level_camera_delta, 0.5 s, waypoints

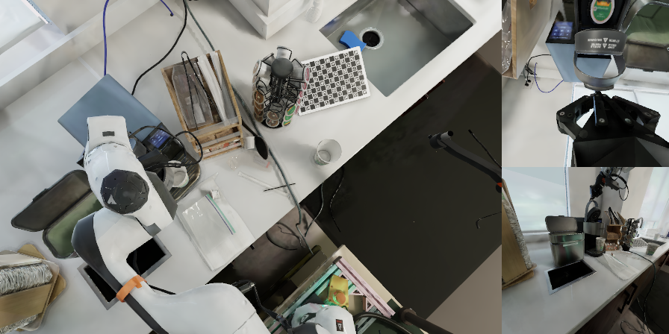R -361 732 217, -50 72 48, -67 3 -74, 0. Camera 1188, 0 98 19, 100 -1 0

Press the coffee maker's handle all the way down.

R559524442494499498501
